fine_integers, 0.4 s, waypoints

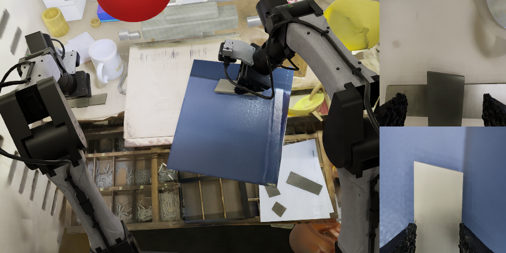R 412 -7 135, 3 48 -88, 99 -13 -4, 37. L 448 444 49, 40 7 -92, 17 -99 0, 61. Camera -111 24 816, 51 11 -86, 7 -99 -8
41210,-700,13545,-20688,-17920,-4919,3660,44757,44417,4934,-30315,-2550,-6368,6077

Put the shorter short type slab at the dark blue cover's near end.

41450,-693,13116,-20797,-17937,-5250,0,44259,44019,3694,-30443,-2570,-6355,5970
